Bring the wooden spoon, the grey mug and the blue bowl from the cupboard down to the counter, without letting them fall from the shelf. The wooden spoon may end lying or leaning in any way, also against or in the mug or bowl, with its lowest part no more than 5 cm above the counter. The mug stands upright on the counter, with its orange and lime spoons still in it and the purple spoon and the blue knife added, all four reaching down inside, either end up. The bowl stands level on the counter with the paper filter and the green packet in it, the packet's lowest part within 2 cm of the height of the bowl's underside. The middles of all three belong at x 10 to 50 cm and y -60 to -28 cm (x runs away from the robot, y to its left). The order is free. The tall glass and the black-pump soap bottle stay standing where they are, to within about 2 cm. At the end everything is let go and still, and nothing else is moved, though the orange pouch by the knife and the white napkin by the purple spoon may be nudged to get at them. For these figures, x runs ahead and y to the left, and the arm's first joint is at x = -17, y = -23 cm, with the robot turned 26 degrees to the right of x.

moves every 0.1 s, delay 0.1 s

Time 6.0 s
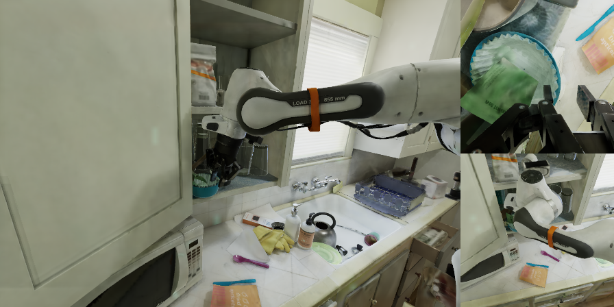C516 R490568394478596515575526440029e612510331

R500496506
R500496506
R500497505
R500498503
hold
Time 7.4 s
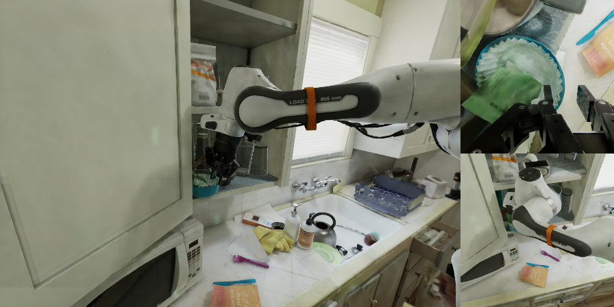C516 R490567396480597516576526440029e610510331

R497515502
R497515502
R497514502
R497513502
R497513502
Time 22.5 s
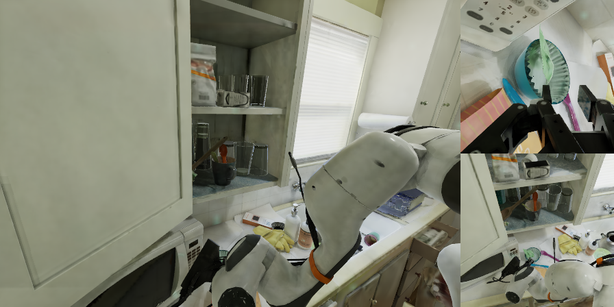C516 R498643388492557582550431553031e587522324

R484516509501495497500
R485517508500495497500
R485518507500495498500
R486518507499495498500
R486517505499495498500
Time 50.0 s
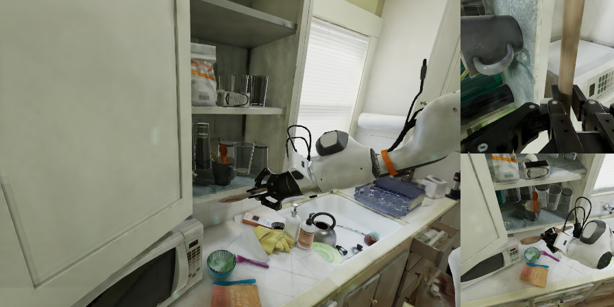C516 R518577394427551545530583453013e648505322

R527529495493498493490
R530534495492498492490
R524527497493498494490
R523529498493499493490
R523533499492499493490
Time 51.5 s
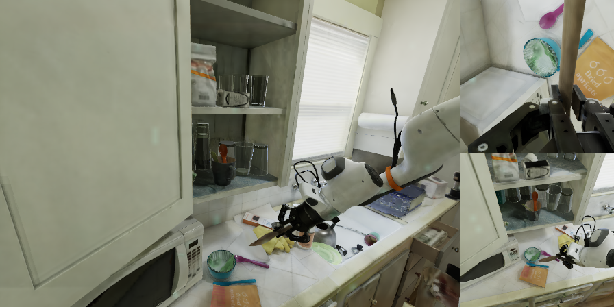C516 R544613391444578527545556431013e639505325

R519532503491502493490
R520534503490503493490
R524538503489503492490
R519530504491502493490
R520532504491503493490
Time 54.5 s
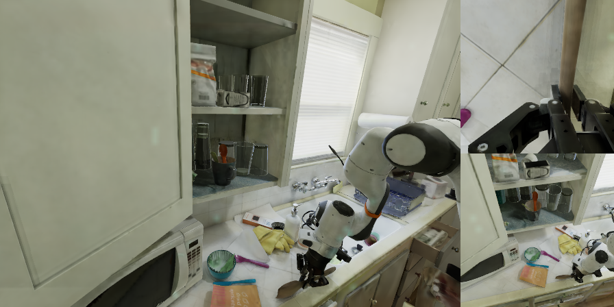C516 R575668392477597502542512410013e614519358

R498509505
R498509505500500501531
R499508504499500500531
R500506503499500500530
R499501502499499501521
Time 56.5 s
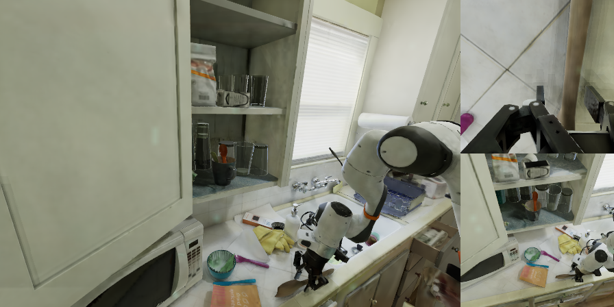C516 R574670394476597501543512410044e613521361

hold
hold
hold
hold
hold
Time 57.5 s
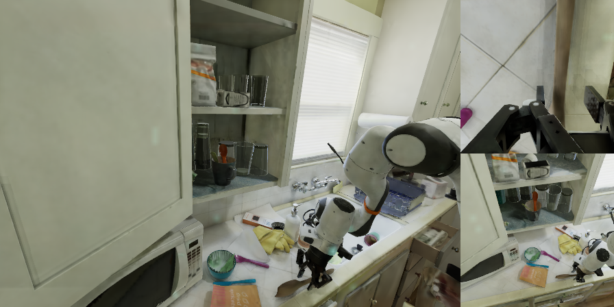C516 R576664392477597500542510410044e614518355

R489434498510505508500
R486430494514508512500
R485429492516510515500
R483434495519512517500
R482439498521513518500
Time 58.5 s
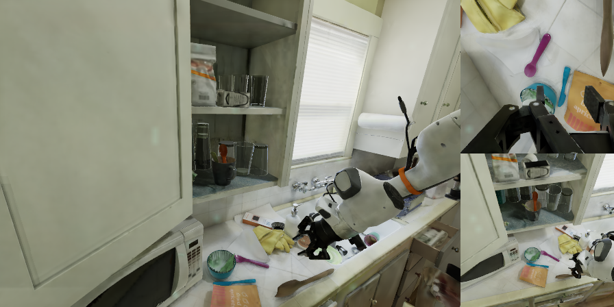C516 R562622392455579541510550414044e643504317

R468471517516521512500e499503466
R466472517513522512500e494503473
R466472517511522511500
R466468517507522511500
R466464517505522511500
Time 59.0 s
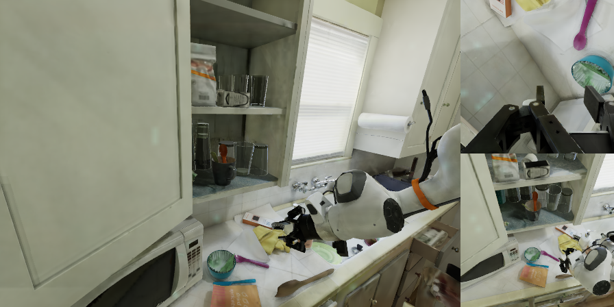C516 R546609396455561565478563425044e644505305

R465459517500522511500
R464455516496521511500
R464453515492519511500
R465453514489517511500
R466453512486515511500
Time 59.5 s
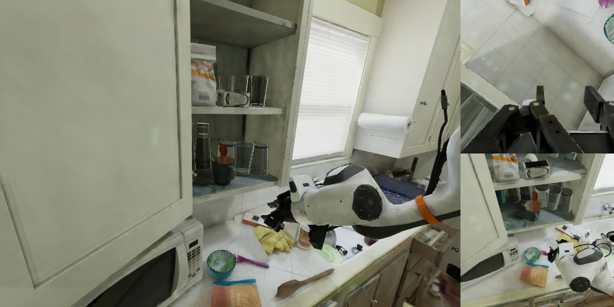C516 R533592399463556574447553434044e643506301

R466454509484513511500
R467456508482511511500
R468459508480510510500
R468462509478508510500
R467464510477507509500
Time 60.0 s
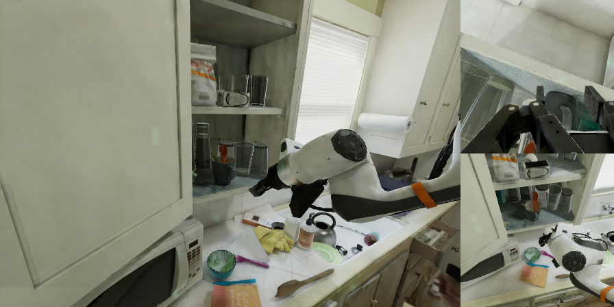C516 R522570401463562569427527437044e646506303

R464469512477505508500
R462472515477503507500
R467491515483501503500
R472507515489499499500
R478519513493498496500
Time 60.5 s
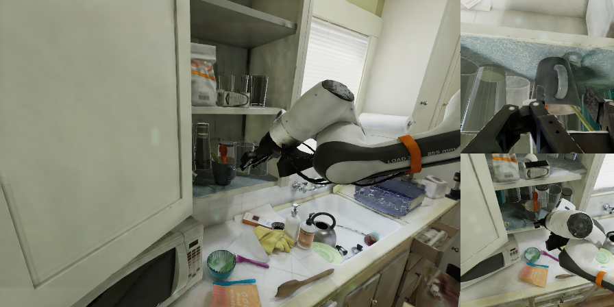C516 R514555403457570557420500440044e645505311

R482523511495498495500
R484521510496498496500
R485518510497498496500
R485517510497498497500
R486516510497498497500
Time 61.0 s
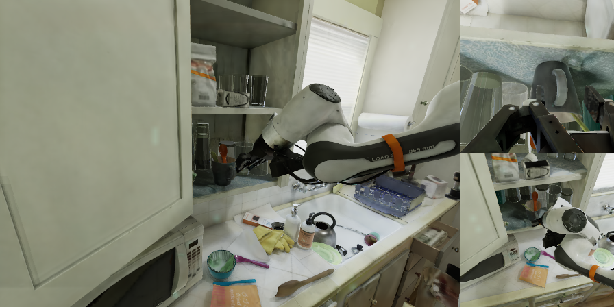C516 R511559406458572555420500440044e641504314

R487514509497498498500
R488512508498498498500
R489510507498498498500
R490510507498498498500
R490510507498498498500
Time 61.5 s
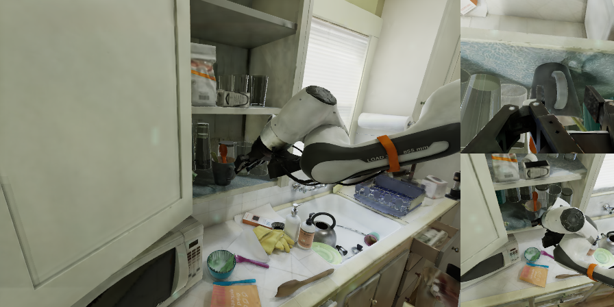C516 R510560406458573555420499440044e640504315

R491509506498498498500
R493506505498498498500
R496503503
R499500502
hold
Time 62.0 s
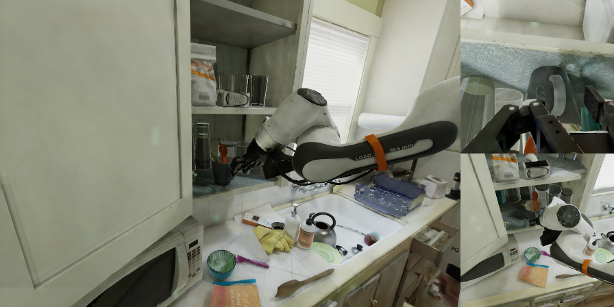C516 R507563408459575552421500438044e636504318

R503498499
R503499499
R504500498
R504500498
R504500498
R504500498
R504500498
R504500498
R503500498
R503501498
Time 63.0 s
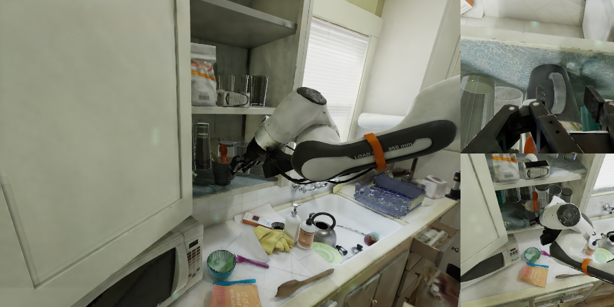C516 R507562408459575552421500438044e636504318

R502502499
R501502499
hold
hold
hold
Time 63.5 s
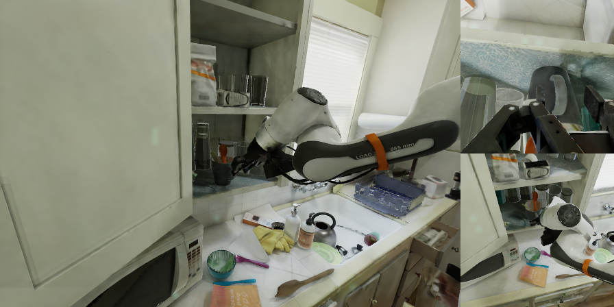C516 R508562408459575552421500438044e636504317

hold
R496505504500502500500
R492511509500504500500
R488518513500505501500
R485521517501505500500
R484518517502504501500
R482514517502503501500
R482510517502501502500
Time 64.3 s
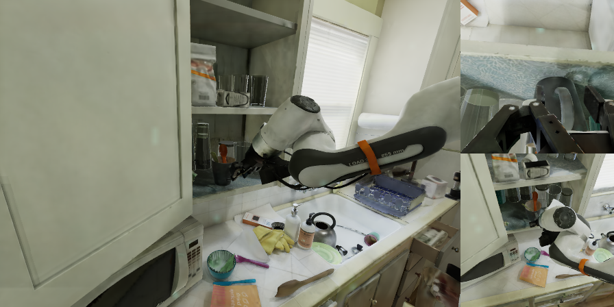C516 R508569410462576553419500442044e634504319

R482507516
R483506515502501502500
R484505514503501502500
R484504513503500502500
R484505513
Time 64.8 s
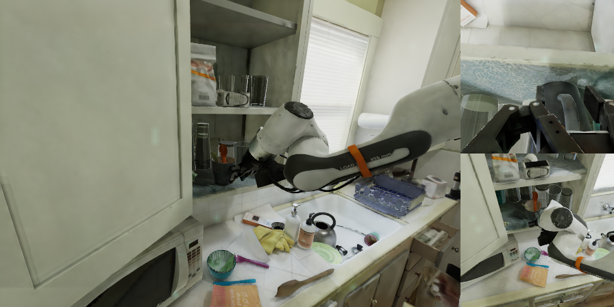C516 R506572413463576553418500442044e630505321

R484505513
R484504512
R485502511
R486501510
R487499509
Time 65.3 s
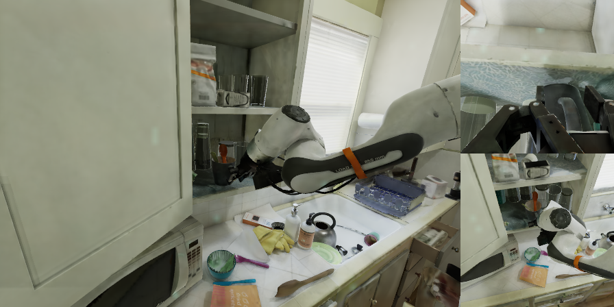C516 R505574414462576553418500442044e629505323

R488499508
R488499508502501501460
R488499508502501501460
R489500507501500501460
R492501505501500501469
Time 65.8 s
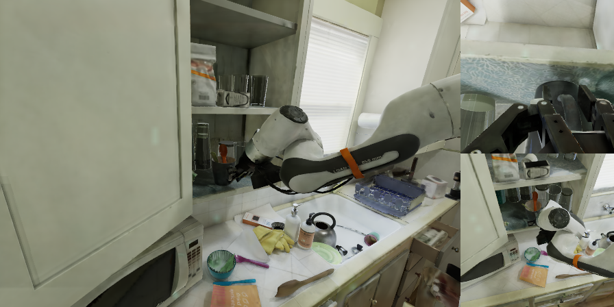C516 R503573415462575554418500443026e628505324

R495500502501500501478
R499500501500500500485
R501500499500500500485
R501500499500500500485
hold
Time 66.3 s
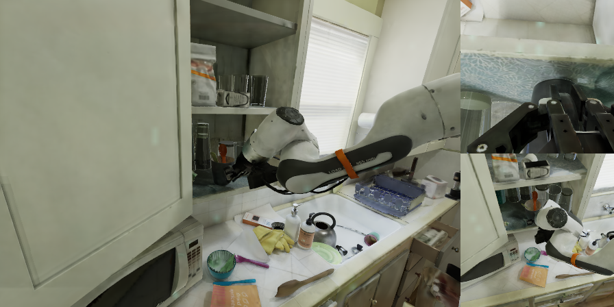C516 R501574416462574555418500443015e626505325

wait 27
R503492496
R505484492
R512482479
R518480468
R517481468
R524479467500503501490
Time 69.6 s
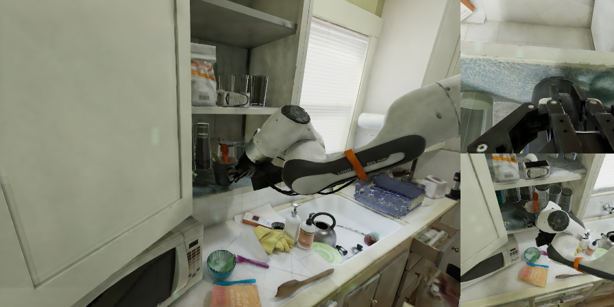C516 R505572410462574555418501442015e631505320

R529476468500506501490
R533474468500509501490
R538477468500512501490
R542482469501515501490
R544488470501516501490
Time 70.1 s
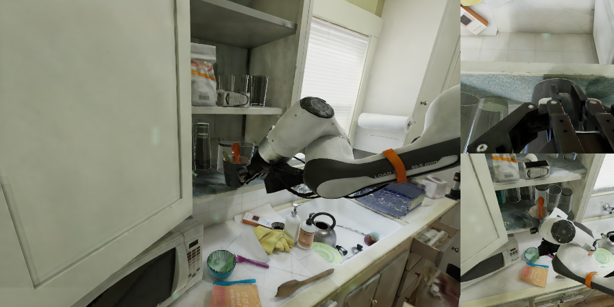C516 R516568399468575558413501451015e641505311

R533490480502512501490
R533497486502514501490
R535504491502516501490
R536508493502517501490
R535514497502518501490
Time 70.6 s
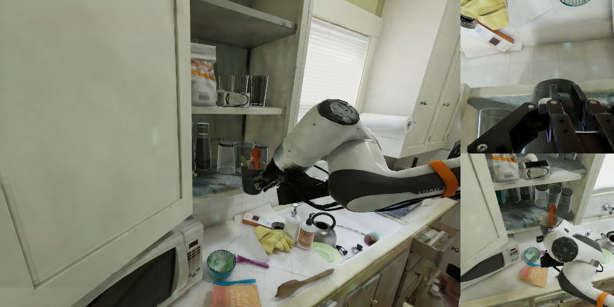C516 R528571391478575562406501467015e649506303

R533518501503518501490
R532522504503519500490
R529526508503518500490
R526528511502517500490
R523528513502517501490
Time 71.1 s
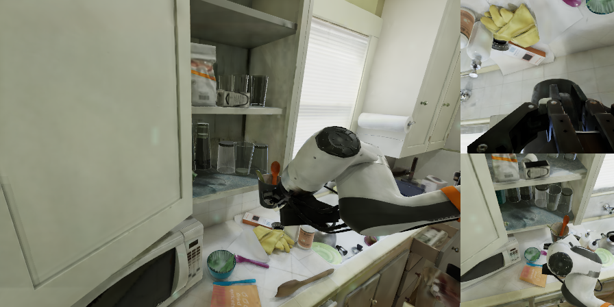C516 R540583391493575566401501489015e649507298

R515519512502513500490e484499496
R513521512502512500490e480498500
R511523514502512500490
R513529515501514500490
R508523514501511500490
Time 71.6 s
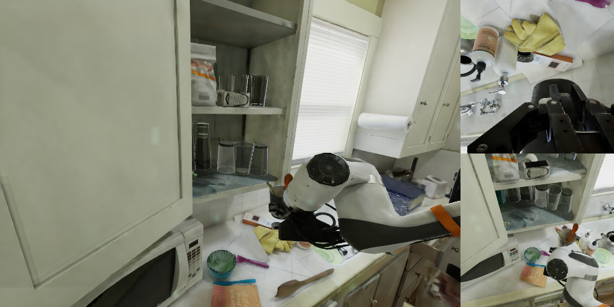C516 R549596394505574567400501507015e645507297

R508525514501511500490
R508526515501511500490
R511531516501513500490
R507524514500510500490
R507526514500510500490
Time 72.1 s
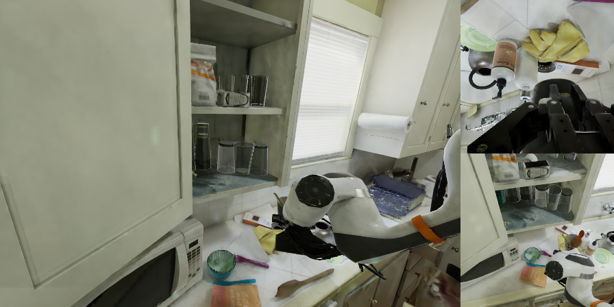C516 R556609397516573566402501522015e638506301

R508528515501511501490
R510532516501512500490
R507526514500510500490
R507528514500510500490
R508529515500511500490
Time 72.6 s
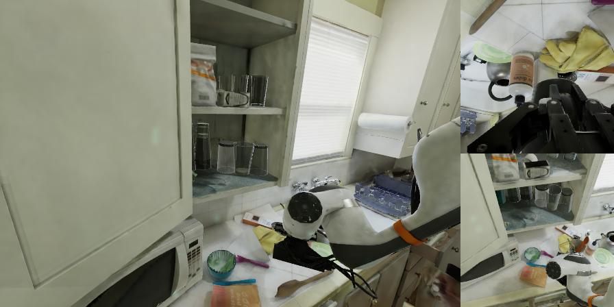C516 R563621400524574563406501535015e631505309

R510533516501512500490
R506526515501510499490
R506529515500510499490
R506530516500511500490
R508534518501512500490
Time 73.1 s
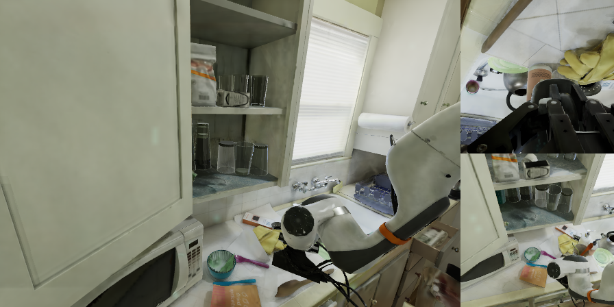C516 R570634403532573560411500546015e624505319

R505528517500510500490
R505531517500510499490
R506534518500510499490
R507536518501510499490
R504530516500508499490
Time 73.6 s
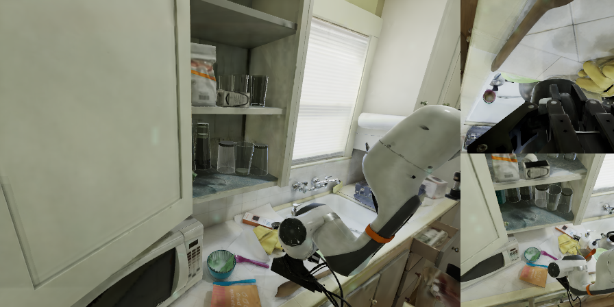C516 R576646405538573556418500557015e619508332

R500528514500506499490
R496524513500504499490
R495521512
R495519512
R495516511
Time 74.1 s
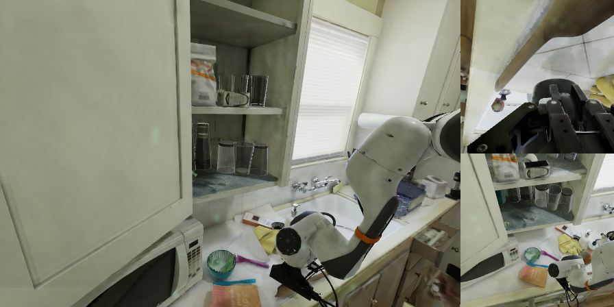C516 R578657406541574553421500561015e615512343

R495513511
R495511511
R495509510
R495509510
R495509510
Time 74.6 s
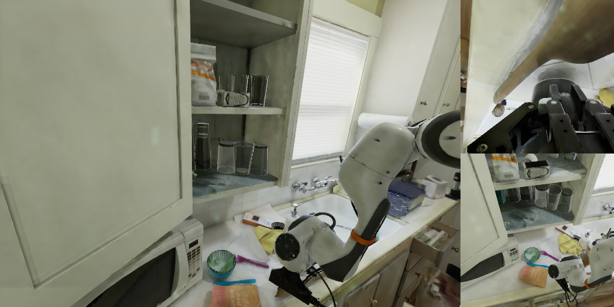C516 R578662406541574553421500562015e613514348

R494506510
R494503510
R494500510
R495499509
R495498509
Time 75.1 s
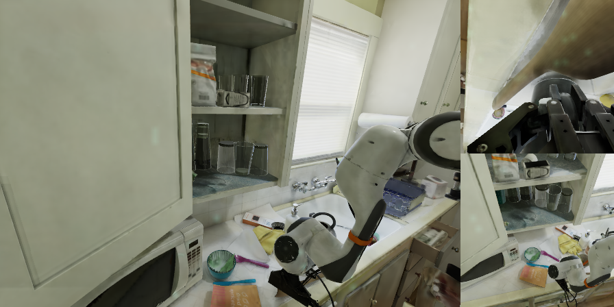C516 R578664407542574553421500562015e612516350

R495499507502500499523
R496500505501500499523
R498501502500500500522
R499503498499500500514
R501505496498500500505
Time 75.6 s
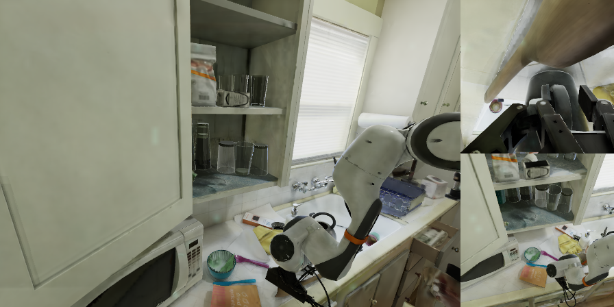C516 R577662410543572555421499562035e611516351

R502505496
R501504497
R501502498
hold
hold
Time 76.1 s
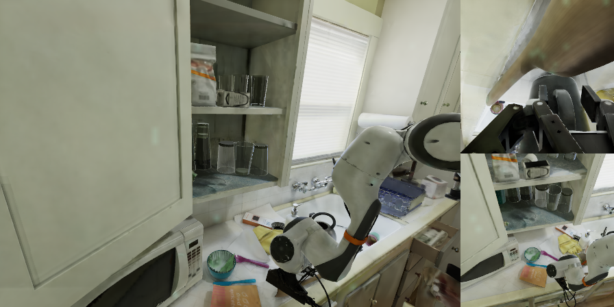C516 R577664409543572554421500562038e610517351

hold
hold
hold
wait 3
R496489493
R491479486
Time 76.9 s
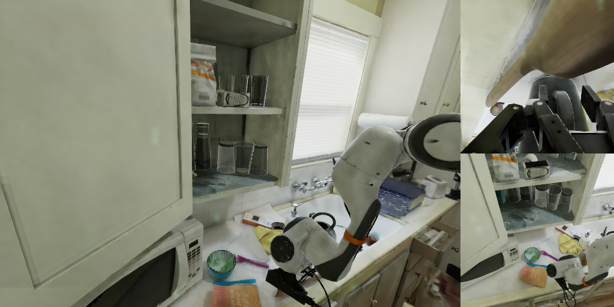C516 R577664409542573554421500562038e611516351

R485468480500501500491
R482459476501500500491
R478459477500504504494
R476462480498508507500
R477472488495512511500
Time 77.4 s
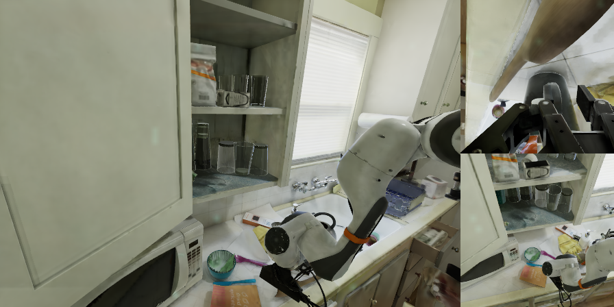C516 R569656403541576550423499564029e612513344

R474481495493514514500
R474490500491515516500
R474497502490516517500
R475502502489517517500
R475505501489517517500
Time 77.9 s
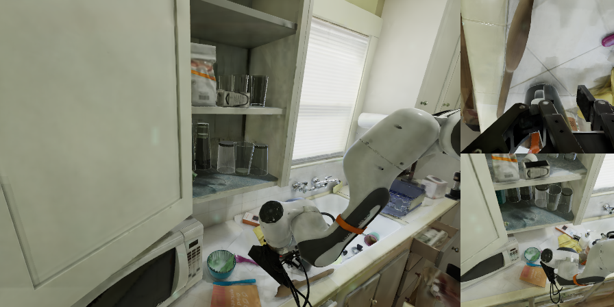C516 R559650401532588536436492577029e615511340

R473508499488517518500
R472511498488517518500
R471514497487518518500
R471516497487518517500
R470517497487518517500
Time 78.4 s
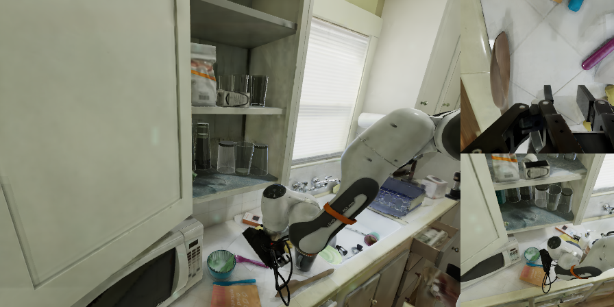C516 R549652401515597518457490590029e616511343

R469518496487518517500
R469520495487517517500
R471521494488515515500
R476519494490512512500
R483520494492508507500
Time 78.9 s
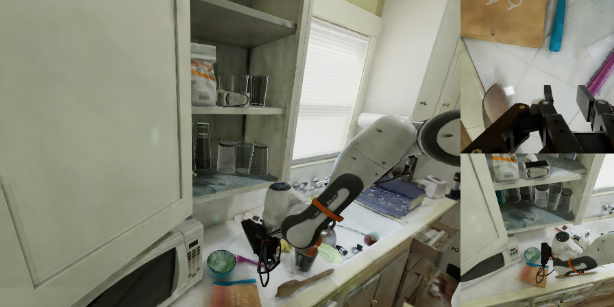C516 R539657401494600504479495598029e615515351

R488519494494505504500
R491518494495503502500
R493516494496503501500
R494515495496503501500
R495515496497502500500
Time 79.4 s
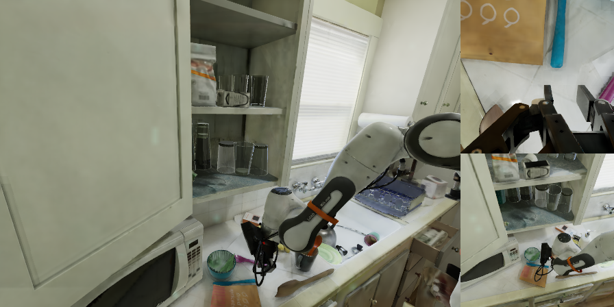C516 R537662400490599501482498598029e614518356

R495515496497502500500e491508509
R495514497498502500500
R495511496
R495508494
R495505494
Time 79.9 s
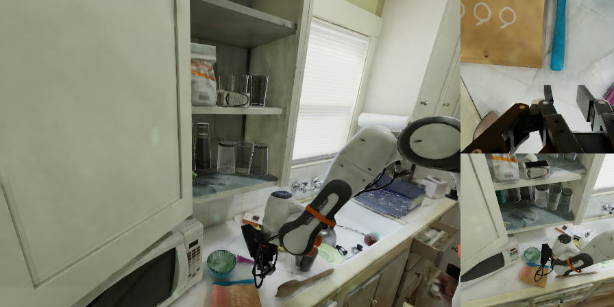C516 R536665400489599500483498599029e613519358

R496504495
R496504495498501499500
R496504495498501499500
R496504495
R498503496
R500502498
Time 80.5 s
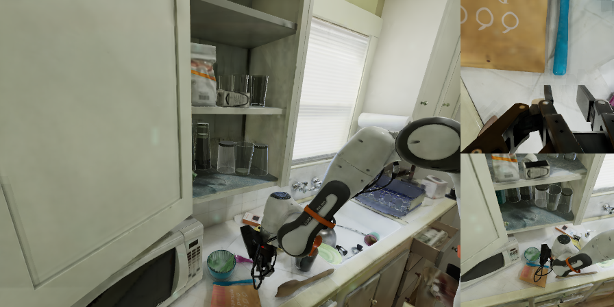C516 R535666399489599500483499599029e612520358

hold
hold
hold
hold
hold
